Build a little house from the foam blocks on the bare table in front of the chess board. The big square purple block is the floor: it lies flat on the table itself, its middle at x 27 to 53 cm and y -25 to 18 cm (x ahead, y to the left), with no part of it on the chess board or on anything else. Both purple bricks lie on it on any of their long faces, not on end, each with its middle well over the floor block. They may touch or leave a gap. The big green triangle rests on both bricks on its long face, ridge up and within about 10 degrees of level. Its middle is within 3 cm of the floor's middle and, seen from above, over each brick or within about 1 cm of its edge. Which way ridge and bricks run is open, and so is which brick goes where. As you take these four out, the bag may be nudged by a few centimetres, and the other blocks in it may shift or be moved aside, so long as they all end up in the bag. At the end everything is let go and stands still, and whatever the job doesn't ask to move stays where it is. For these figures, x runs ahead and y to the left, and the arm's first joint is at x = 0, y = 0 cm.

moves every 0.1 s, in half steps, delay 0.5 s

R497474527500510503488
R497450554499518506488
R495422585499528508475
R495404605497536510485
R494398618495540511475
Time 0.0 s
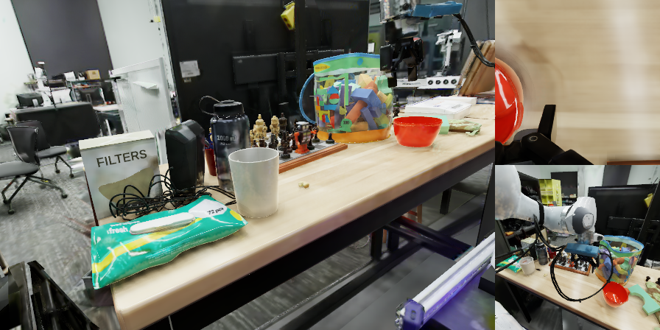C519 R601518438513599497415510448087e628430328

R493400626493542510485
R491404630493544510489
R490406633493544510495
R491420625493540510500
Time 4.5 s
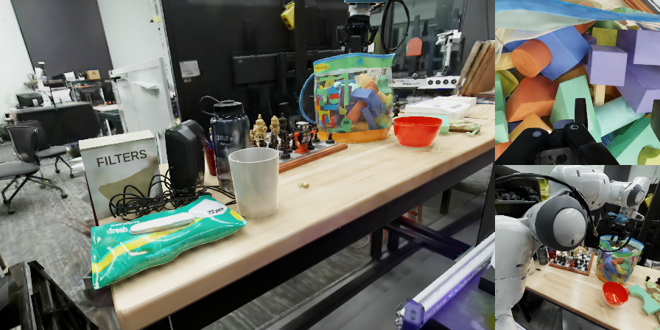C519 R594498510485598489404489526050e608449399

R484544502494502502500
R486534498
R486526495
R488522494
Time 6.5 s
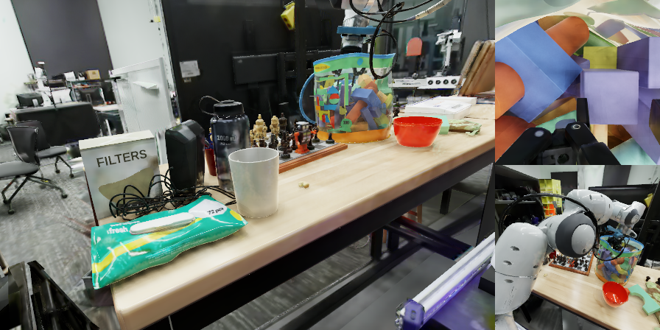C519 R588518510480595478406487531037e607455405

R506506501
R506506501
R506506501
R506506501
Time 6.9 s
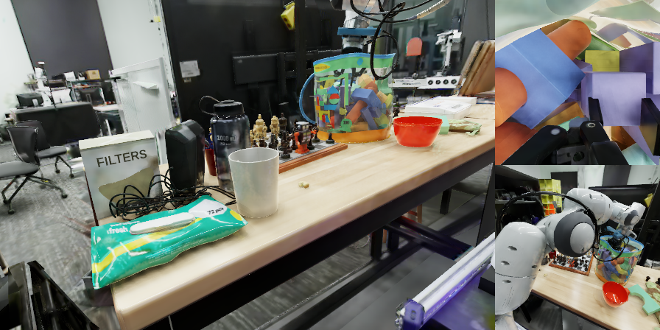C519 R588519510479595478406487532032e608454405

R506506501
R506506501
R506506501
R506506501
R506494501
R507484500
R509468499
R510454497
R512426496505502496490
R511400495509502496490
R509366496517506490490
R511338495523510484490
R505322489528514477490
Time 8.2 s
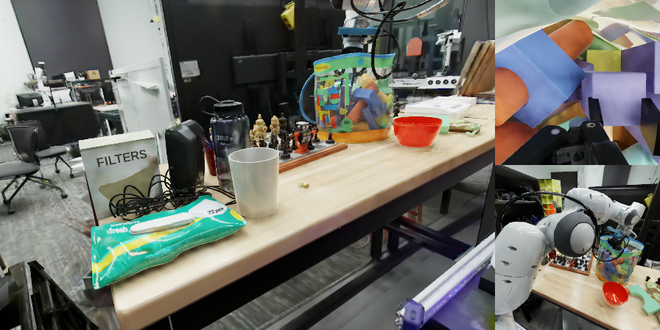C519 R590519509481595477406489531032e608454404

R492362486521512485490
R482366481523514484490
R476382478523516481490
R476384473525518477490
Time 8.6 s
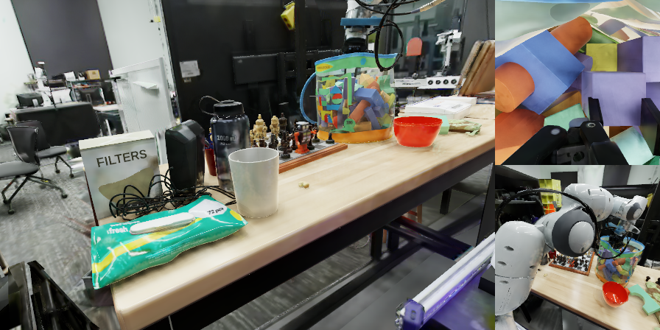C519 R593507510486597482405492531032e608452402

R468394469526518478490
R465406466526516481490
R469426463522514486490
R474440464520512490490
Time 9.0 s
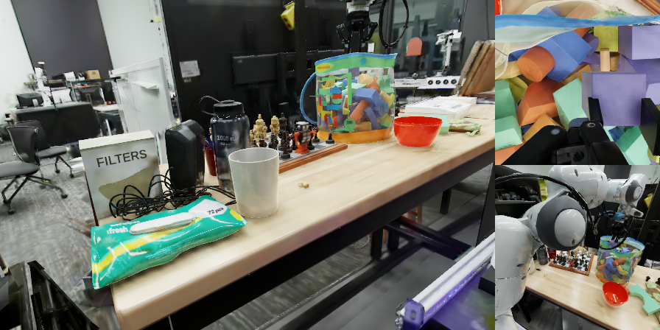C519 R595489508497600494406499535032e607446395

R480460472515510497490
R483474480511508502490
R486482488507506507490
R487484492507504507490
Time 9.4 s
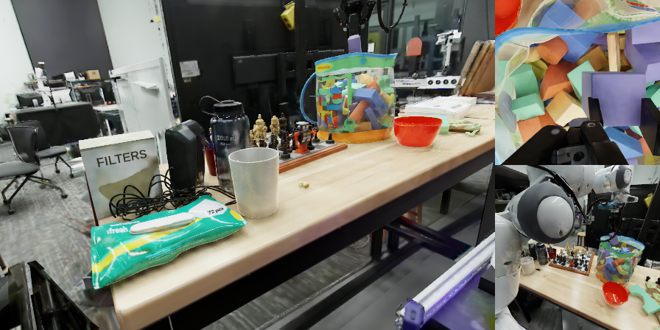C519 R592476505511599504409508541032e605441388

R486484495507504507490
R484482495507502507490
R484482492505502506490
R487486492502502506490
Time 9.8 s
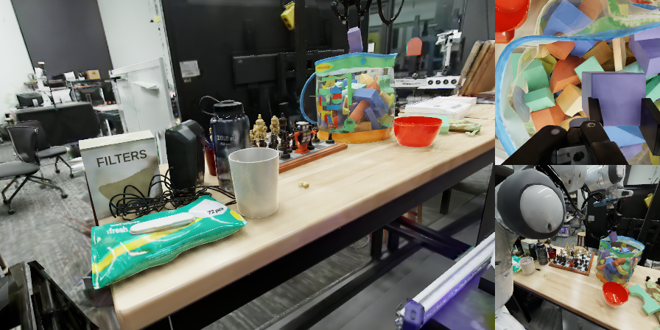C519 R591473502515599507411511544032e605438383

R491492494
R494500499
R497504502
R498504504
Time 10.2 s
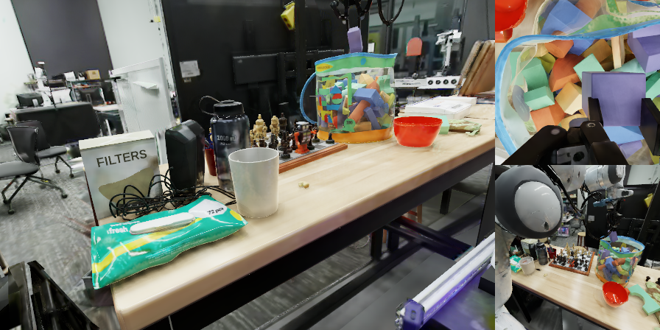C519 R591471502515598510411509545032e605438382

R498502504
R499502506
R499502506
R499502506
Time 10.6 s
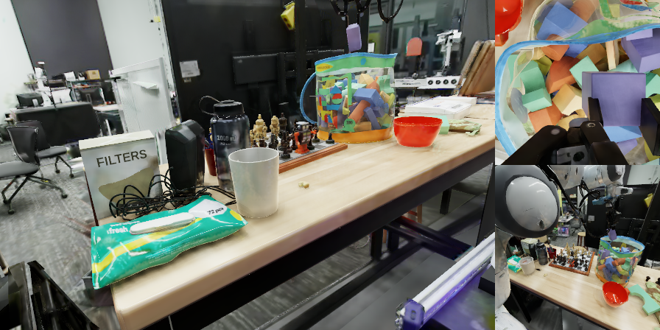C519 R590470501512599510411506546032e605437380

R501500504
R501500504
R501498504
R501498504
R501496504
R501496504
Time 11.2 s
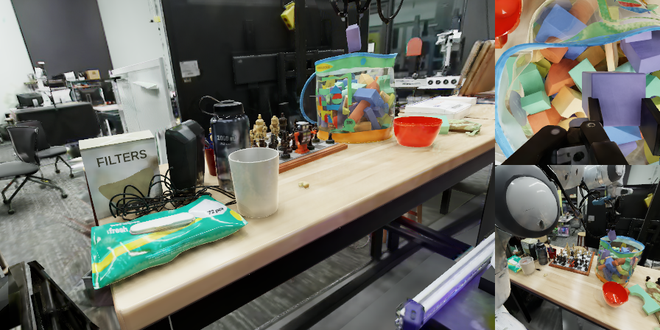C519 R590471501512599510411506546032e605437381

hold
hold
hold
hold
hold
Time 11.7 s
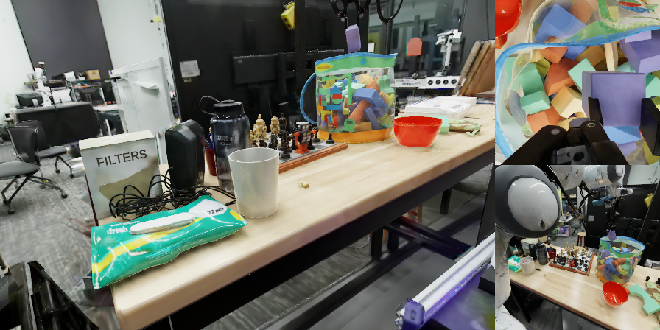C519 R589471501512599510411506546032e605437381

R502500496
R502500496
R499500496
R499500496
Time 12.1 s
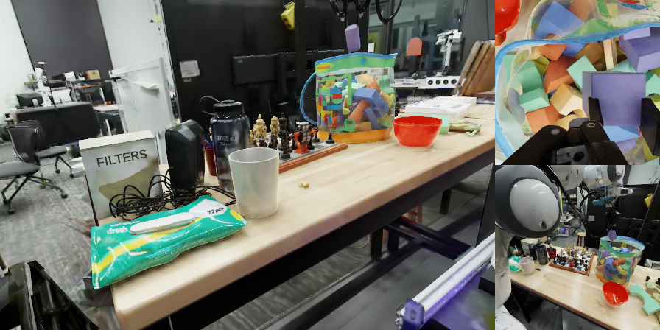C519 R590470502513599510412507546032e605437380

R499500496
R487488472506504491490
R474476450514510482490
R472474444516510481490
R462486424521512478490
R462502414524514475490
R470514418524514475490
R470536418526514474490
R474554420527514476490
R477566423528512474490
R481580430528510477490
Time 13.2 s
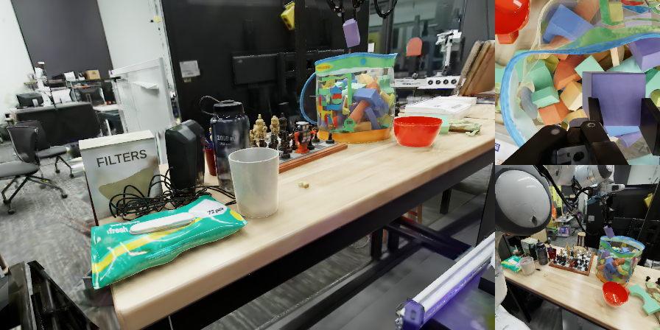C519 R584466495525596516416513553032e605434374

R483588436528508477490
R488592439529508479490
R493574453524504485490
R496574456524502485490
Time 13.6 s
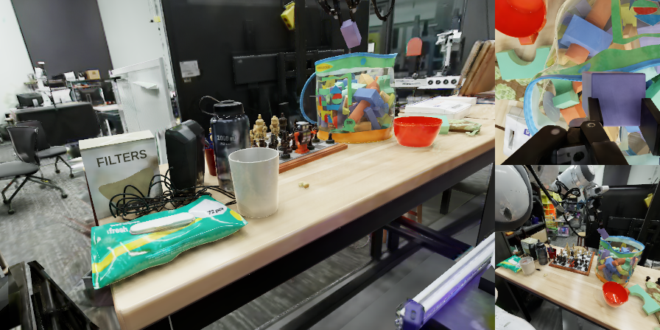C519 R579471484539589522423519561032e608430364

R498576460525500487490
R497584458527500486490
R495572462522498489490
R496574461522498489490
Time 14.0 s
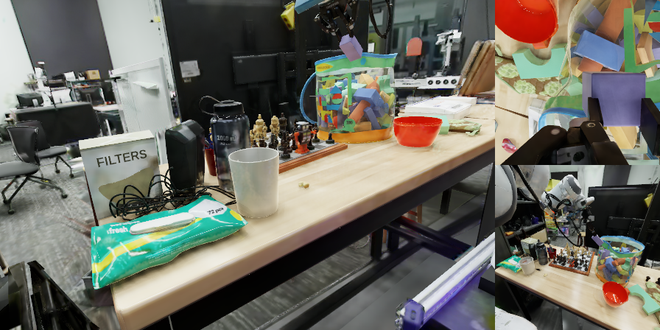C519 R576484477551582527430521568032e610429358

R501576460523496491490
R502584459526496488490
R501570464521494492490
R502572462523494494490
